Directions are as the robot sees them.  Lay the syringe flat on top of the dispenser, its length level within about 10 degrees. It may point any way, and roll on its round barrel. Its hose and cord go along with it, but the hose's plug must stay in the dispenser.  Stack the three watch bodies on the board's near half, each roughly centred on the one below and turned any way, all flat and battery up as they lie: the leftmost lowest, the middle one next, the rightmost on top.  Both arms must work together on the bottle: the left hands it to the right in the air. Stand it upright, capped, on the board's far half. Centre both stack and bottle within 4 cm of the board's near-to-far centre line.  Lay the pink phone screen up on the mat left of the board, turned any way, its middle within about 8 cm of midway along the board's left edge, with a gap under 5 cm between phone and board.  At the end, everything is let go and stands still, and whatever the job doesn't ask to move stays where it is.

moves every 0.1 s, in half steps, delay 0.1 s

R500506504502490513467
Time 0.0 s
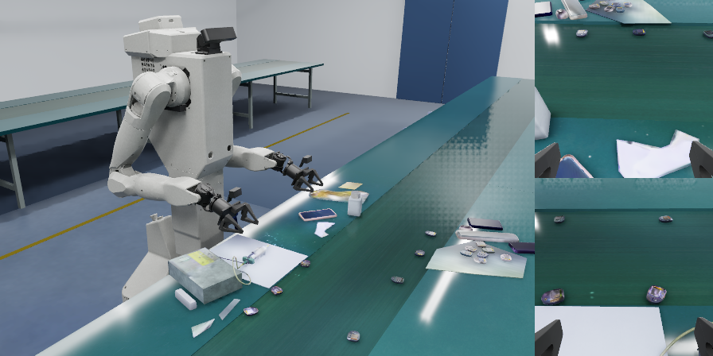C520 R489684627579534449446501416089e358675717 L557687731578537450446500416089e420675811

R502512513504480525466
R504512512505474531479
R504502507501474529500
R505504509501474529500
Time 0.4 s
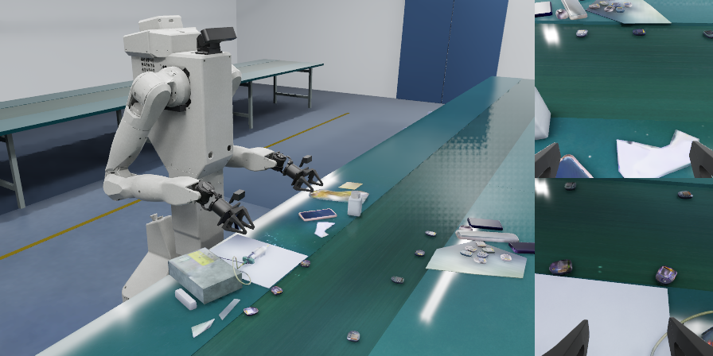C520 R488689629578550461456498410054e356676708 L557687731578537450446500416089e420675811

R504508512502472530500
R504508512505472531500
R503506505502474530500
R502508504502474530500
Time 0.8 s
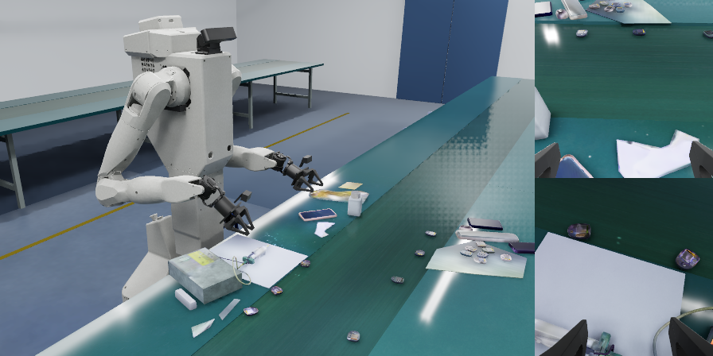C520 R489691632572566477474495404055e353675689 L557687731578537450446500416089e420675811

R500512509501472533500e455364170
R491524509504466543500e476326133
R485532510506460555500e506290108
R480534506505456563500e536260097
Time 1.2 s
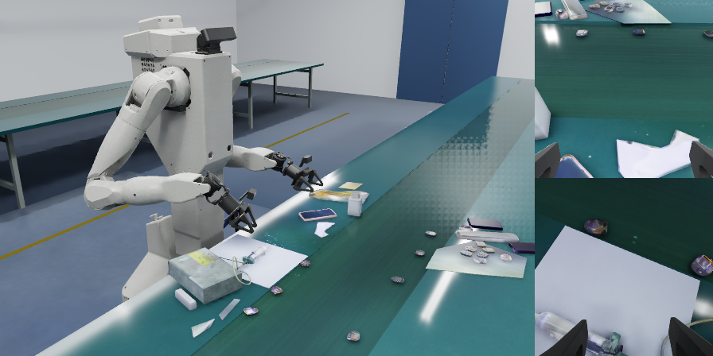C520 R493690635570570485483496401055e351671668 L557687731578537450446500416089e420675811

R469542500504450570500e564232094
R457552491501446576500e581216110
R442560478498442580500e597204131
R430566464492438581500e600202161
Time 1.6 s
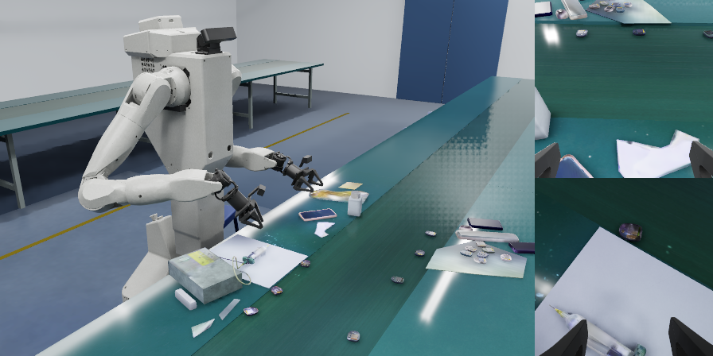C520 R499689644568573499499499400055e355663646 L557687731578537450446500416089e420675811

R418574454489434580500e603206189
R410582447486428577500e599214215
R402588440481422573500e596222240
R397584427482430570500e583234267
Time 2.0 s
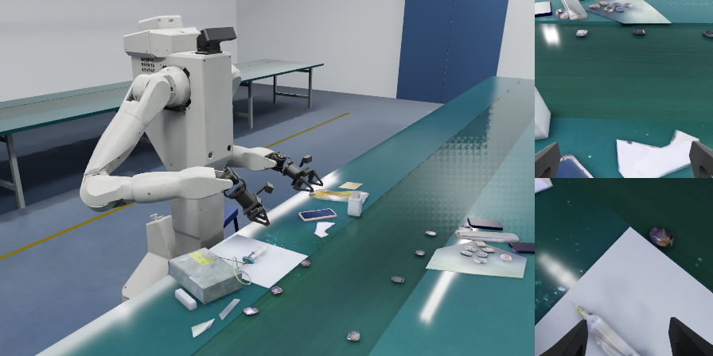C520 R503690651562578509515499401055e362655630 L557687731578537450446500416089e420675811

R393578413482440565500e568246290
R392572403482450561500e556258312
R393566396484458556500e545272333
R396558389484466551500e534288352
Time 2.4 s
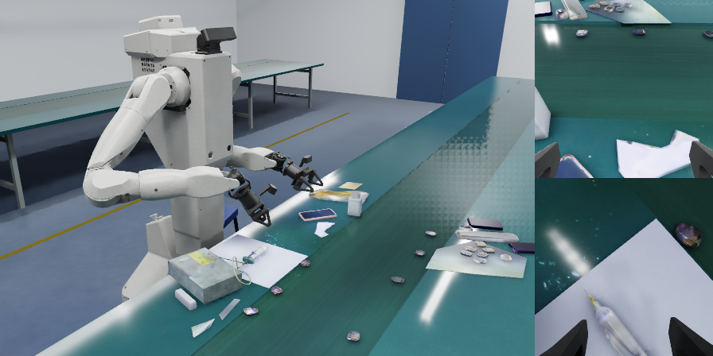C520 R503694655554583516530499405055e369646618 L557687731578537450446500416089e420675811

R401552389485474546500e526304372
R408544390485480541500e519320389
R416546402484468535500e524336402
R425546415484458531500e530354413
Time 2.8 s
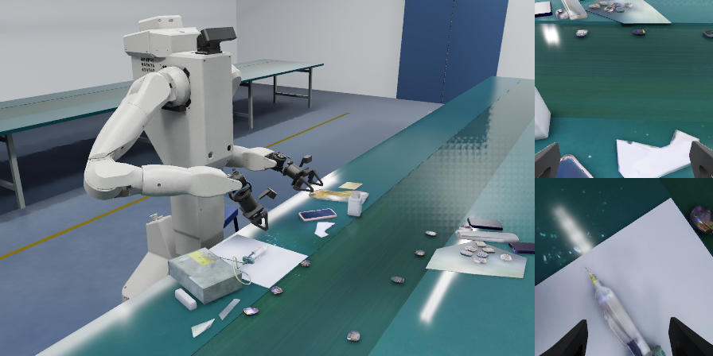C520 R499697653545588519540499408055e373636609 L557687731578537450446500416089e420675811

R437548429486446525500e536370425
R445548441486438521500e543388435
R454546449487432518500e546404445
R460544457488432515500e548418453
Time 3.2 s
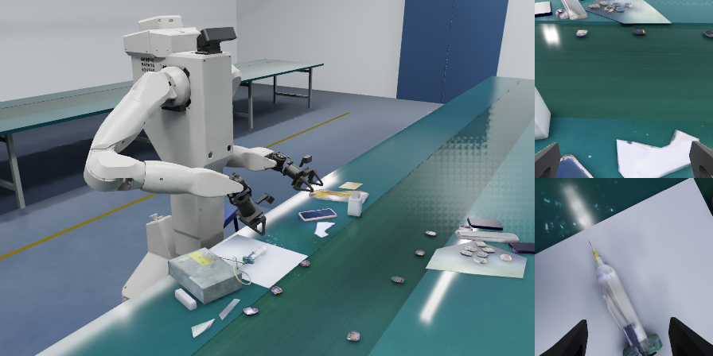C520 R495702651536590523552500415055e377627603 L557687731578537450446500416089e420675811

R467538465487434514500e546434463
R472528467489448510500e536448470
R479524472490454507500e534462478
R490518480491462505500e529478487
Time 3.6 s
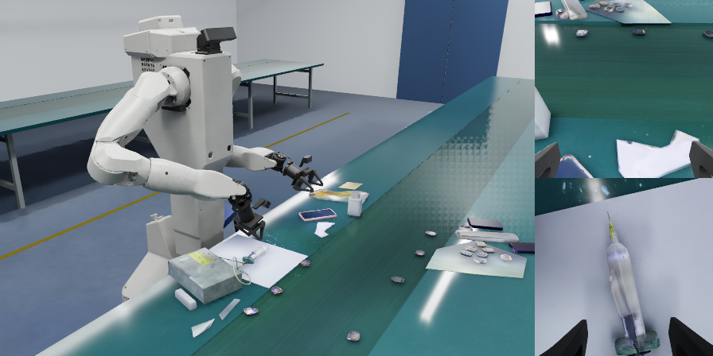C520 R491707650526593528572501431055e382621599 L557687731578537450446500416089e420675811

R503510489494472501500
R511504503497480499500
R501504506500488500500
hold
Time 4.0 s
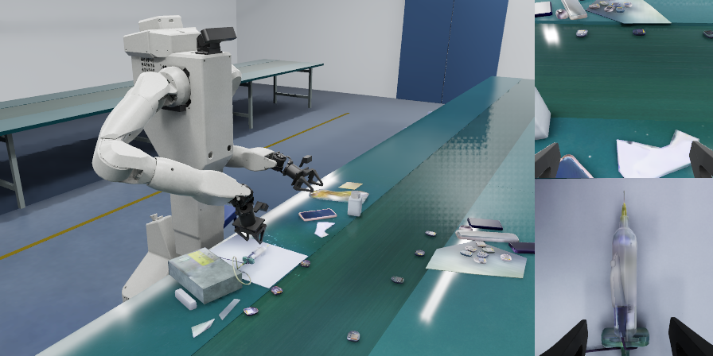C520 R491709648519594529583500445055e386618598 L557687731578537450446500416089e420675811

R495502496
R495502496
R495502496
R495502496
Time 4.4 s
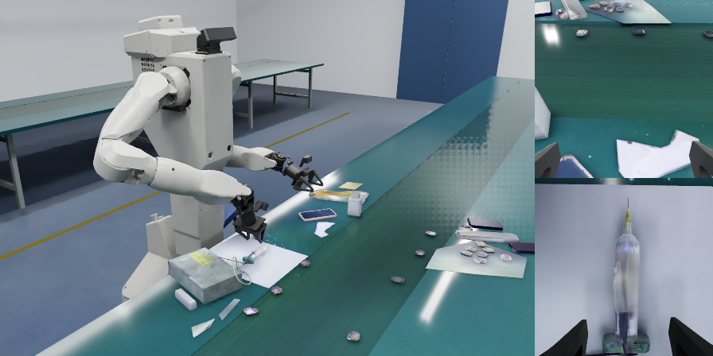C520 R492709649519593530584500446055e386618598 L557687731578537450446500416089e420675811

R496502497
hold
hold
hold
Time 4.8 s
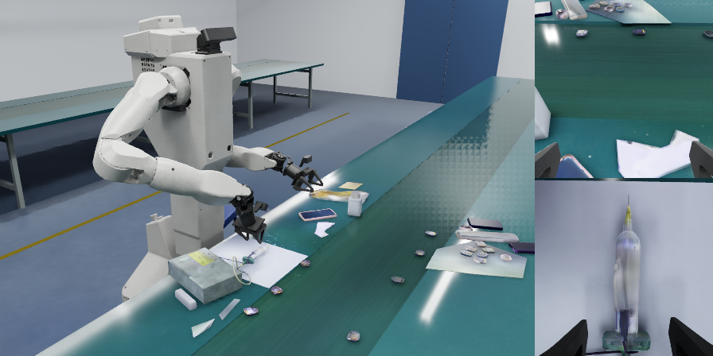C520 R491709649519594529584500446055e386618597 L557687731578537450446500416089e420675811

R500506500
R499512498
R499516498
R500518500
R496518502
R499518503500502500500e496522509
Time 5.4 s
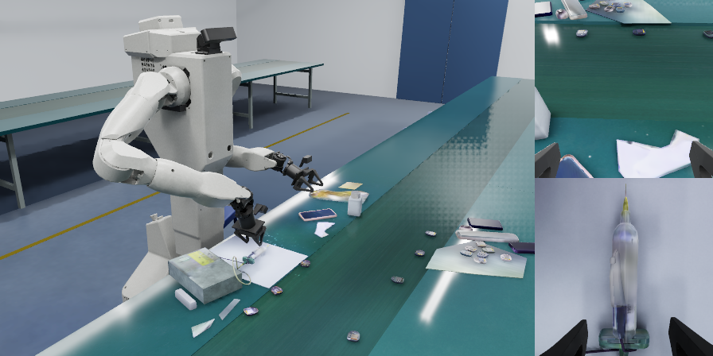C520 R491711647519594529584500446055e386619598 L557687731578537450446500416089e420675811

R500518504e497522511
R496522506
R494522505
R501516502
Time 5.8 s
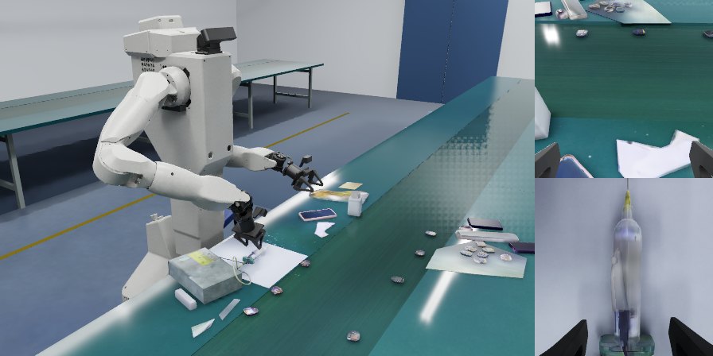C520 R490715647519594529584500445055e385621599 L557687731578537450446500416089e420675811

R503516501
R502518504
R500514504
R500516504
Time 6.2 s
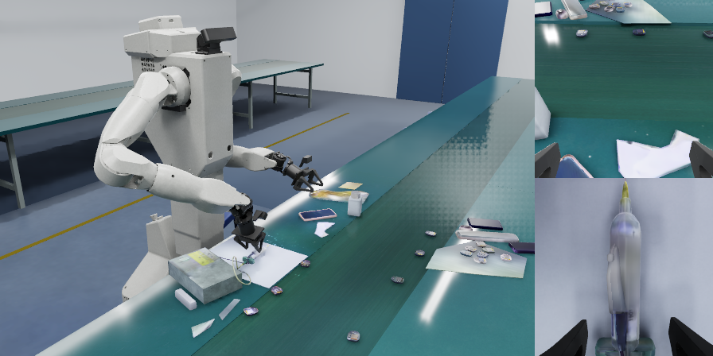C520 R490717647519594529583500445055e386622599 L557687731578537450446500416089e420675811

R502516504
R502518504
R501518506
R501518506
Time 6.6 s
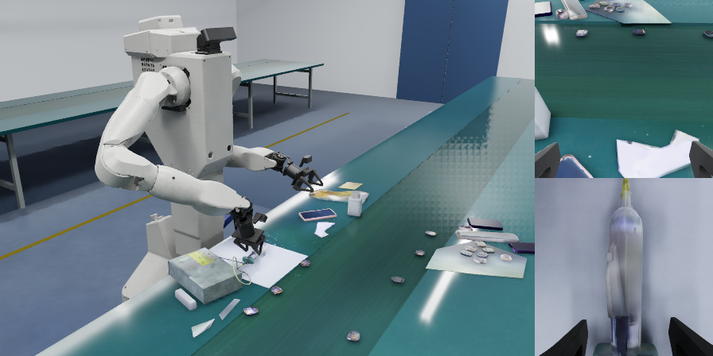C520 R490720647519594529583500445055e386623600 L557687731578537450446500416089e420675811

R503518505e500518509
R502518504e500520509
R499520507
R497520508
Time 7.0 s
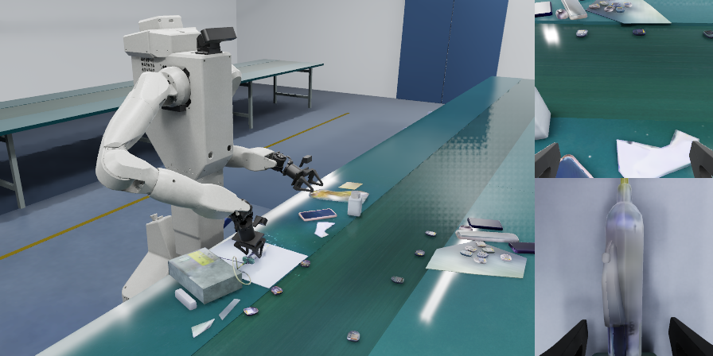C520 R490723647520594528583499445055e386626601 L557687731578537450446500416089e420675811

R501518506
R503510505
R500506504500500500462
R502502504500500500462
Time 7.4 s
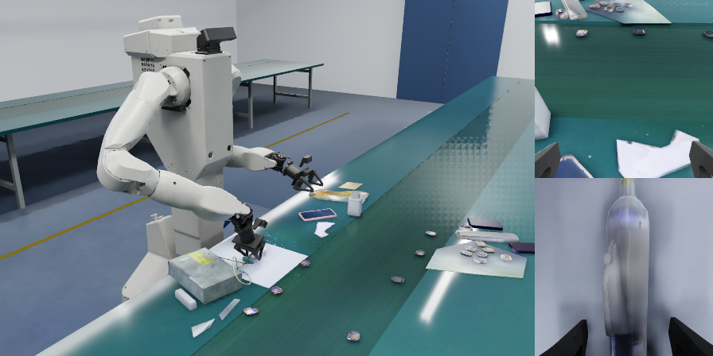C520 R490725647519594529583500445049e387627602 L557687731578537450446500416089e420675811

R502502504500500500475
R502502504500500500494
R502502504500500500494
R502502504500500500494
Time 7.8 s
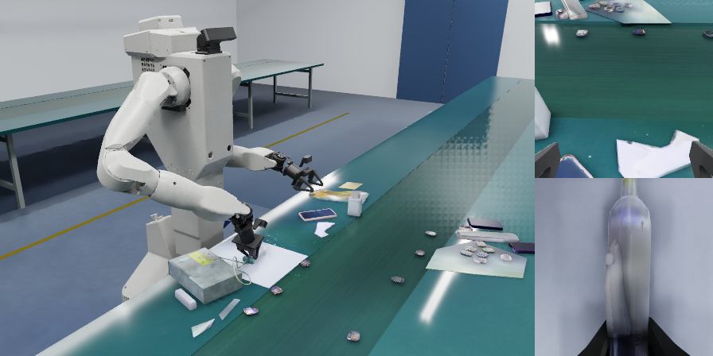C520 R490725647519594529583500445024e387627602 L557687731578537450446500416089e420675811

R502502504500500500504
hold
hold
hold
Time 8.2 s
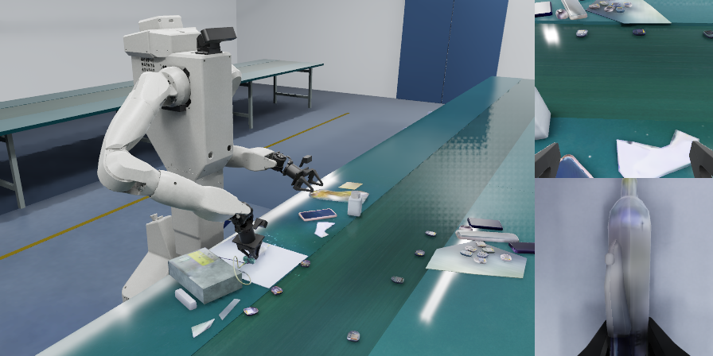C520 R491725647519594529583500445024e387627601 L557687731578537450446500416089e420675811

hold
R494472496
R488442490
R475422473500496500500
R466416450499494498500
R461430437498494496500
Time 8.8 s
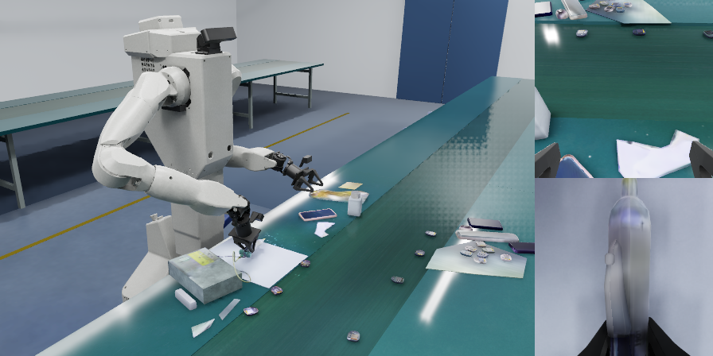C520 R486717647517594530585502447024e383622600 L557687731578537450446500416089e420675811

R456446435497494499500
R455458447498494501500
R454466449500494500500
R449474445499494498500
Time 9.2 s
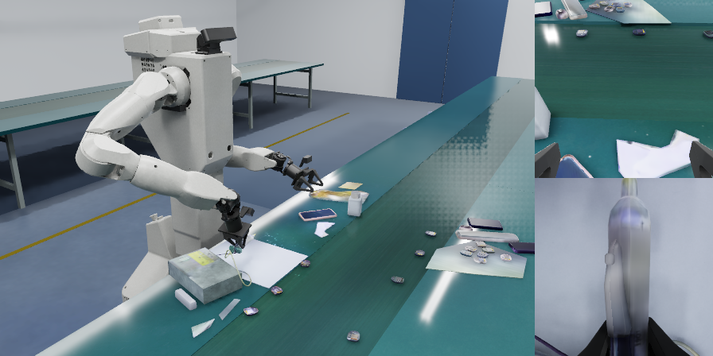C520 R478708637516594530587501451024e372613598 L557687731578537450446500416089e420675811

R448478441499494498500
R444484439498494501500
R443490442498494501500
R443494442500494500500e449474510
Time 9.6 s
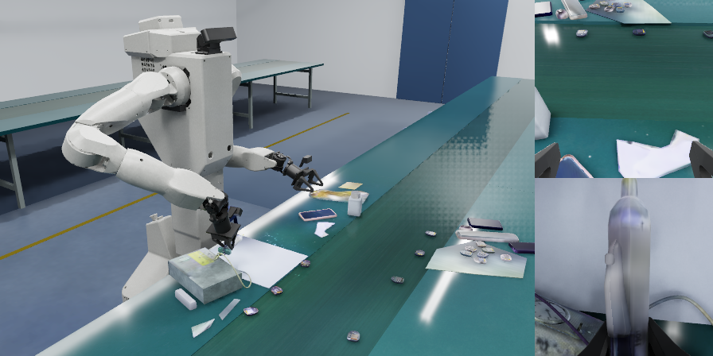C520 R469705627515594531590500456024e363606598 L557687731578537450446500416089e420675811

R440496436500494500500e450476512
R438504440498496501500
R439508451499496503500
R464502469
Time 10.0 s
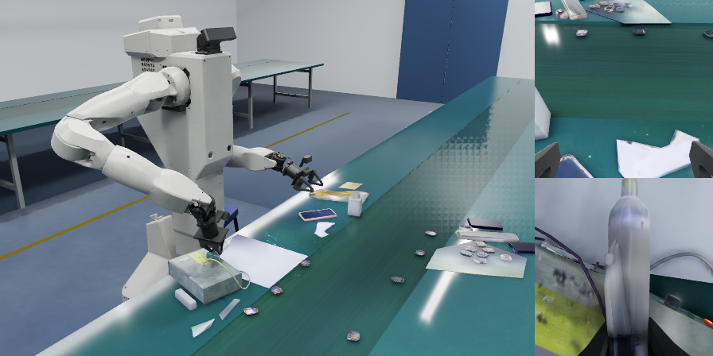C520 R459705617515594532592499460024e356602600 L557687731578537450446500416089e420675811

R476502474498498501500
R478504475498496501500
R479504477
R478504475
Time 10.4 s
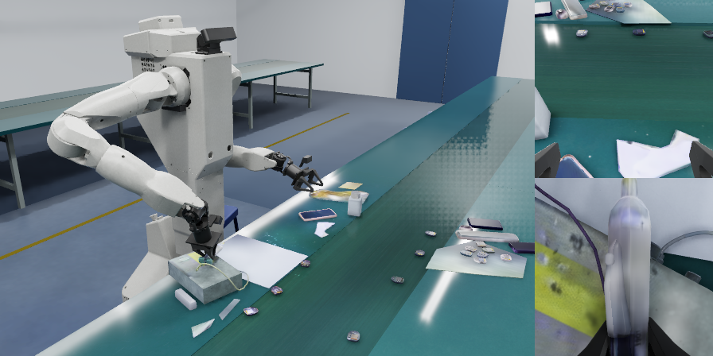C520 R454707613514594532593499462024e353600601 L557687731578537450446500416089e420675811

R485502483
R490504489
R494506492
R494510492
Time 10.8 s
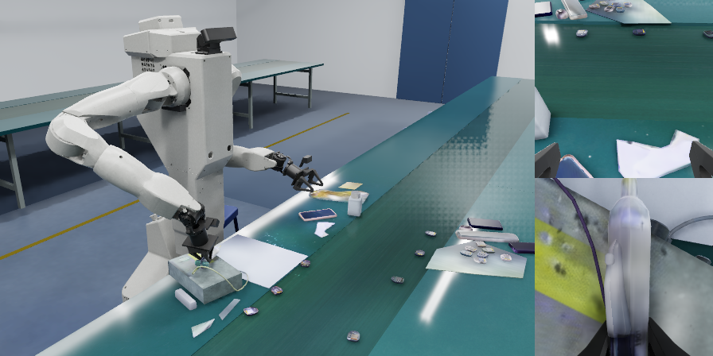C520 R452708610513594532592500462024e352600601 L557687731578537450446500416089e420675811

R495508494
R497508495
R502508499
R502506499502498499533
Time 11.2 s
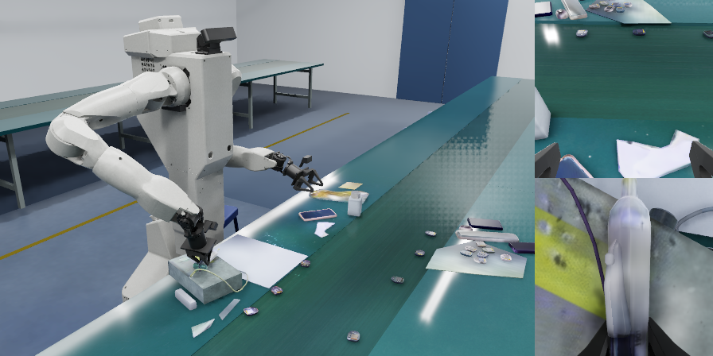C520 R451710609513594531592500462024e352600601 L557687731578537450446500416089e420675811

R500502500502498499533
R499498498500498500523
R499496498500500500505
hold
